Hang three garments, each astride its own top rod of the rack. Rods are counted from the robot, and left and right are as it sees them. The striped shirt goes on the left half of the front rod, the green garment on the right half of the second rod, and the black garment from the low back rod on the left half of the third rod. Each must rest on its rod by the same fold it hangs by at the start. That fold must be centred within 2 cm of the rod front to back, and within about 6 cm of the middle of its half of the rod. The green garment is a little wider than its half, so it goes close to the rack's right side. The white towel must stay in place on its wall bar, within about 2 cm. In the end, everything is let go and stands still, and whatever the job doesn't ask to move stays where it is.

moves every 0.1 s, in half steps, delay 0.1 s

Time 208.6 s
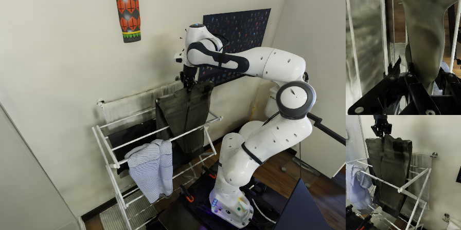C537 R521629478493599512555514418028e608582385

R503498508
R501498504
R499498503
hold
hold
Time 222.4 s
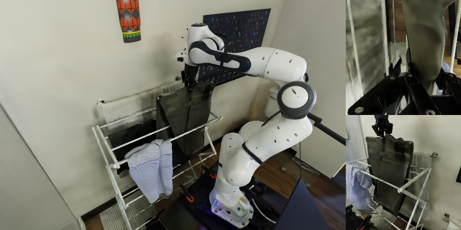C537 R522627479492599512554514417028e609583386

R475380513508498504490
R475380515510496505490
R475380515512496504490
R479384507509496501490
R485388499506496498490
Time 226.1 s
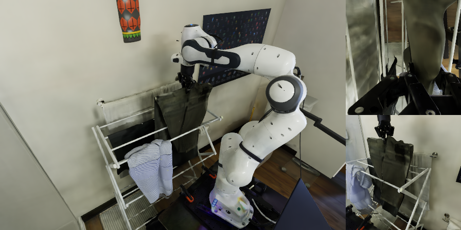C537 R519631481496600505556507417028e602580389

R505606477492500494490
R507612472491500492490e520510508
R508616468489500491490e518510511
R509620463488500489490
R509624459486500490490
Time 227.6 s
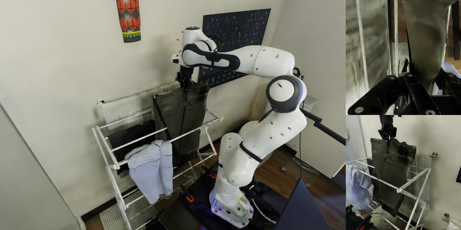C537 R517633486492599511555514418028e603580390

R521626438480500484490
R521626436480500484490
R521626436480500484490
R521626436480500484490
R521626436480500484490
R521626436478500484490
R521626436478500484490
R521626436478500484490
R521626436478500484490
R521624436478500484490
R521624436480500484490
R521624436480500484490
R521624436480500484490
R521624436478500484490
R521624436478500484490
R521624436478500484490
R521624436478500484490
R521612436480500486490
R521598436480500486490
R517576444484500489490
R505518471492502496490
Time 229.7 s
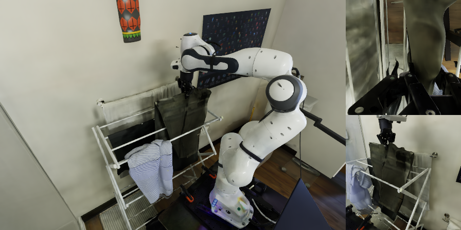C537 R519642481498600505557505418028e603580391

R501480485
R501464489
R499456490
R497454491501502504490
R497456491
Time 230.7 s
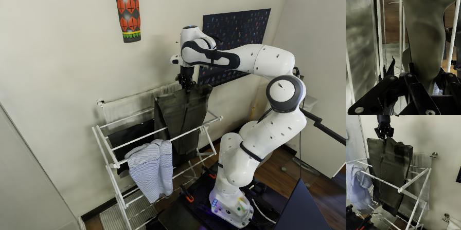C537 R520632480498600504556504418028e602580391

R498470494
R496482495
R496494495
R498500494
R499500496
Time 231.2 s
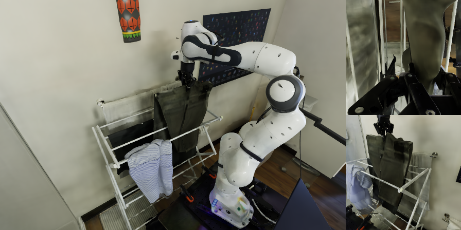C537 R520627480498600504556505417028e602580391

R499500496
hold
hold
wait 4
R500498500501486502490
R500494500501472502490
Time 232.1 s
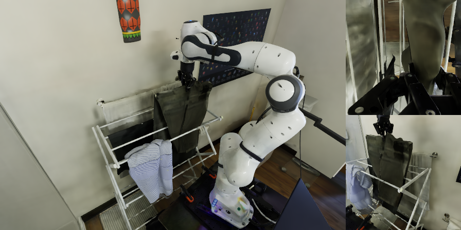C537 R519627479498600504557504418028e602580391

R500494500501474502490
R502496499501482502490
R503500501501490502490
R505502503501492502490
R505502503501494502490
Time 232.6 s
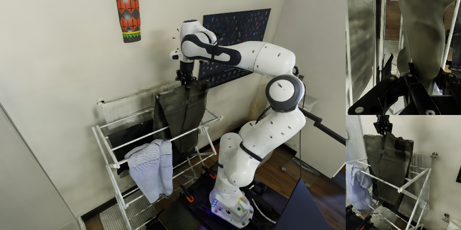C537 R519626479498600504563504423028e602580391

R505502503501494502490
R505502503
R504502501
hold
hold
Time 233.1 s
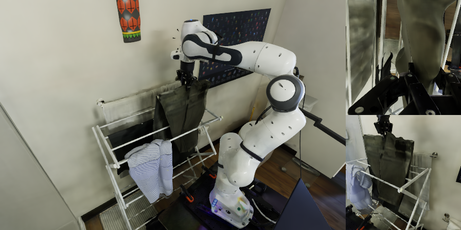C537 R519626479497600503565505424028e603580392

hold
hold
hold
hold
hold
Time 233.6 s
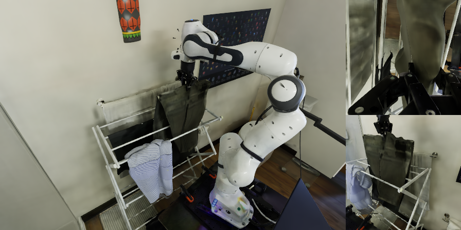C537 R519626479496600503566505425028e604581392

R499510503
R499516503
R499522503
R497526505
R496528508
R497528509
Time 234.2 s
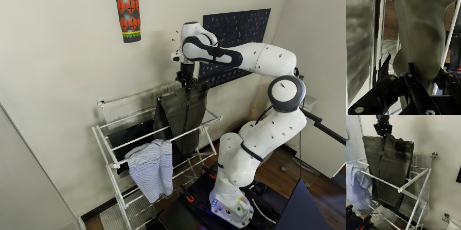C537 R520629478498600503566504425028e604581392

R497522509
R496520508
R496526508
R496526508
R496532506
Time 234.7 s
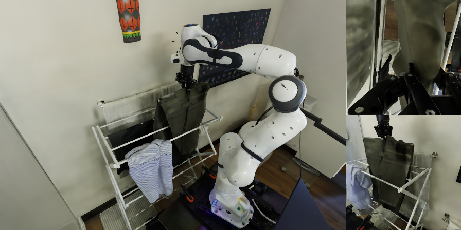C537 R519631479497600504567505426028e604581392

R496534506
R496532506
R496526506
R496524508
R497516509
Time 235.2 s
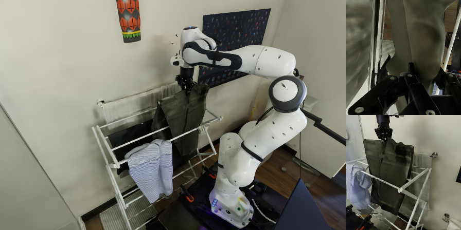C537 R519634479498600503567504426028e605582392

R497506509
R495500510503506503490
R495500510503506503490
R499500509
R500502506
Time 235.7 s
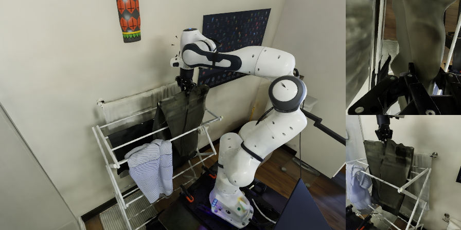C537 R519635479497600504567505426028e605582392

hold
hold
hold
hold
hold
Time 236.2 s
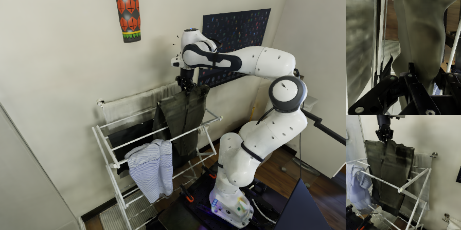C537 R519636480497600504565506424028e605582392

R501508496503506503490
R504518492509512508490
R506528487512514511490
R511532484515514512490
R512536479515512512490
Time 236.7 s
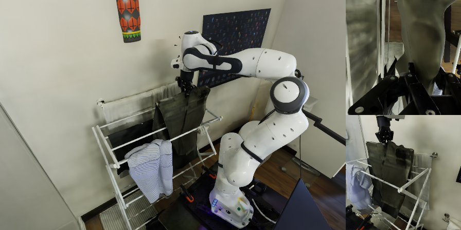C537 R519639480495600508560510421028e606582390

R510536480515508512490
R508536480513504513490
R507532483512502511490
R505528484510500509490
R504516486507500508490
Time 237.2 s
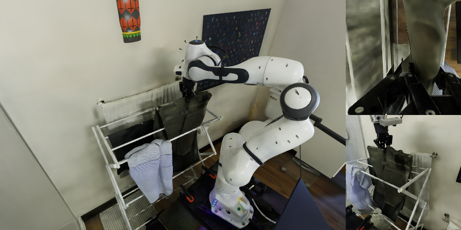C537 R520646479490598516555519419028e613585385

R504512488506500506490
R503510491506500506490
R504512492508500506490
R504516492508500504490
R506512492506500504490
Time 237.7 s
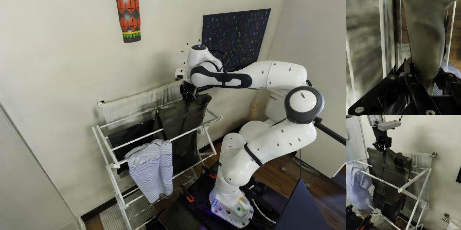C537 R520649478488597519554523419028e617588383

R504506492
R504500494
R503496497
R503496497
R503496497
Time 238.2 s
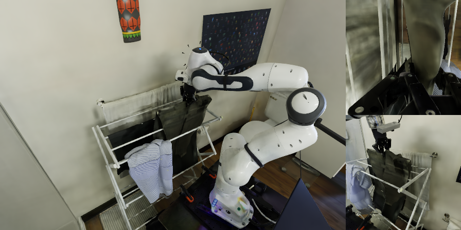C537 R520651477487597520554524419028e618588382

R503496497
R503498497
hold
hold
hold
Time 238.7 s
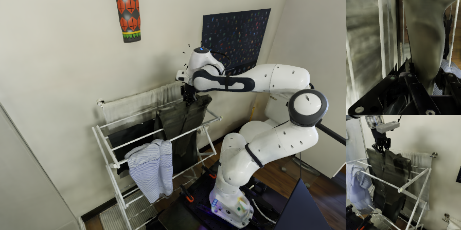C537 R521650477486597521554526420028e619590382

hold
hold
hold
hold
hold
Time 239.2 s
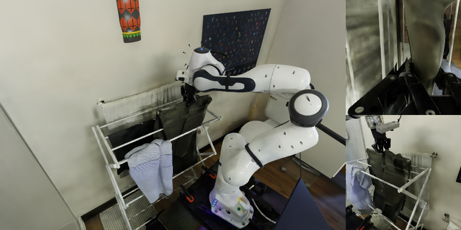C537 R521650477485597521554526420028e619590381

hold
R499522503
R501544502497500497490
R502564506494500496490
R503578508491500492490
R502580512487500492490
R501580515486500490490
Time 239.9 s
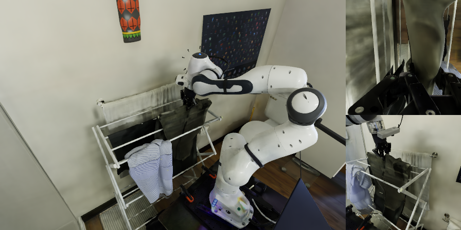C537 R521658477488597519554523419027e618588383

R499578515484498489490
R498580513481496487490
R498578511481496487490
R497568509484496489490
R497550509487496492490
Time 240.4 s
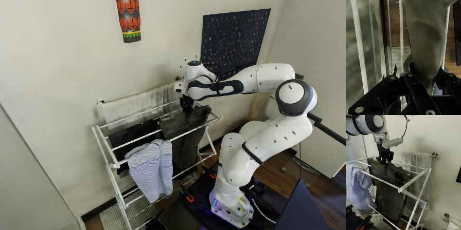C537 R522672478494599512554513417027e611585388

R497538509487494494490
R496530508488494496490
R496526508489494498490
R496518506491496499490
R496516506491496499490
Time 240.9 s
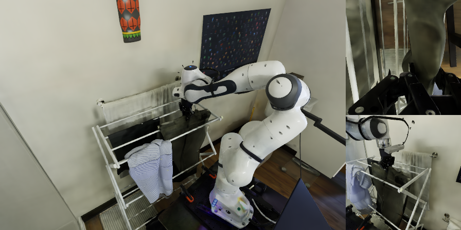C537 R522680479498600507554508416027e606582392

R496514506492496501490
R496516506492496501490e486498522
R495520504492496501490
R495518504492496501490
R497514503492496501490
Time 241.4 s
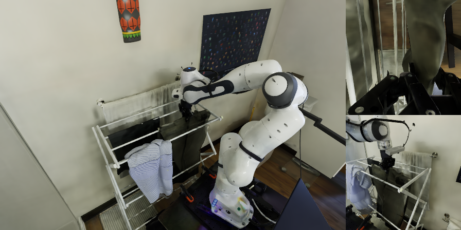C537 R521682479499600506555506417027e604581394

R497508503492496501490
R496504501492496503490
R496502501492498503490
R496502501492498503490
R498502501494498502490
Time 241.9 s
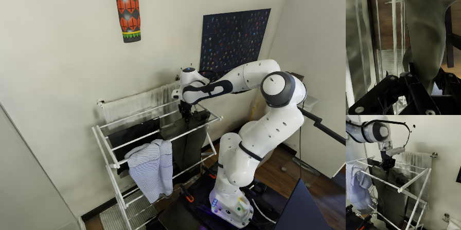C537 R521683480499600505555505417027e603581395

hold
hold
hold
hold
hold
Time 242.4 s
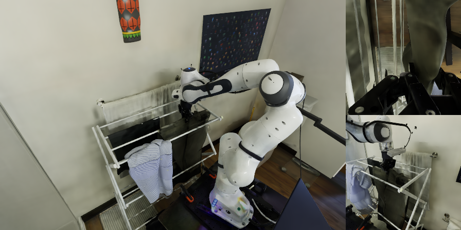C537 R521684480498600503556504417027e602581396

hold
hold
hold
hold
hold
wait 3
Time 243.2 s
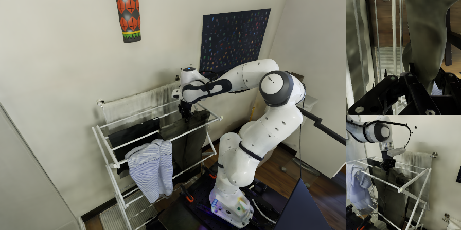C537 R521684480498600503556503417027e602581396

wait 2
R500498500500500500532
R500498500500500500532
R500498500500500500532
R499500498500500500523
R499502496500500500514
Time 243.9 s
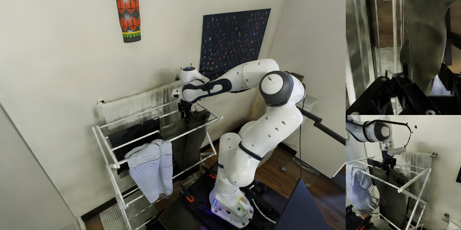C537 R521683480498600503556503417050e602581396

R500504494500500500505
R501504496
R501504496
R501506496
R501504496
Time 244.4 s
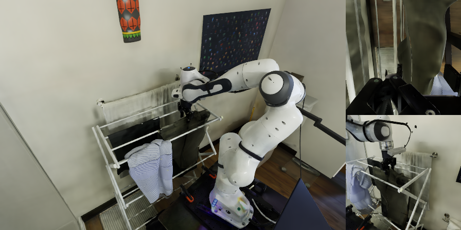C537 R521683480498600503556503417059e602581396

R501504497
hold
hold
R501464502500500500500
R501428502497500499500
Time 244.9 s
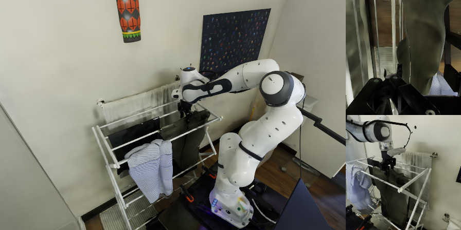C537 R521683479498600502556503417059e602581396

R503396503
R501376504497502497500
R508370497
R511370488495502497500
R521372470496502499510
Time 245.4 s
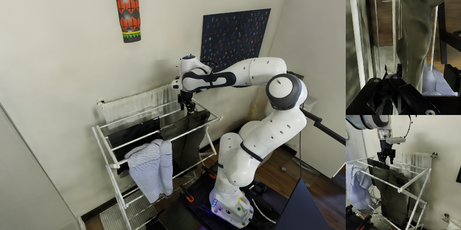C537 R522666479500600502557501418059e606583393

R530372456496502499510
R538374443498500501515
R540374438498500501508
R541376433499502503513
R540376432499502503507
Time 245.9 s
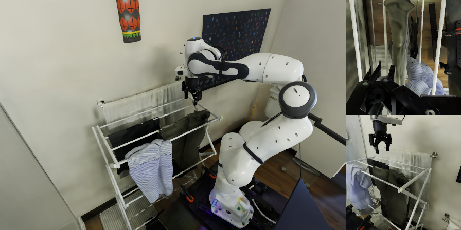C537 R528642470501600501557500418079e613586387

R526414451498502501505
R509450472e508506497
R496484489e496498508
R489500498
R485502499
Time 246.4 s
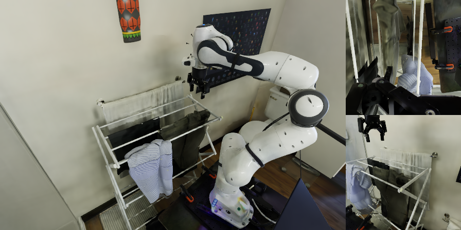C537 R534629463500600502556501417085e618589383

R485502499
R485500501
R491500503
R495498504
R499496503
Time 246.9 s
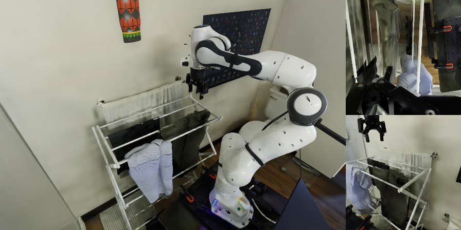C537 R532629463501600501556500417085e617588384

hold
hold
hold
hold
hold
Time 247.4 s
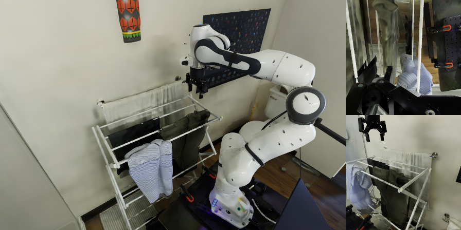C537 R532629463501600500555499417085e616588385

hold
hold
hold
hold
hold
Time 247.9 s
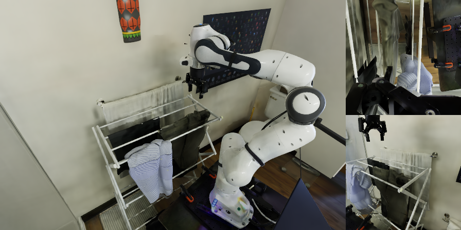C537 R532629463501600500555499417085e616588385

hold
hold
hold
hold
hold
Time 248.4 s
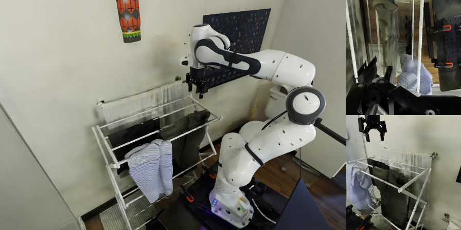C537 R532629463501600500555499417085e616588385

done
